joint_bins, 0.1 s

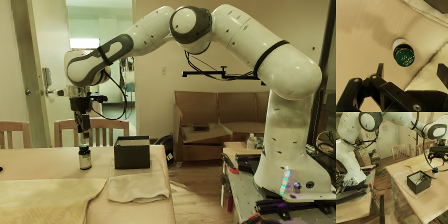R joints -19 52 14 -70 -13 120 -49, 743 -128 152, -1 0 -100, -72 69 1, 87. Camera 255 613 447, 16 -96 -23, -99 -16 0

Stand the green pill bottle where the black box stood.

128 128 128 128 128 128 128 253
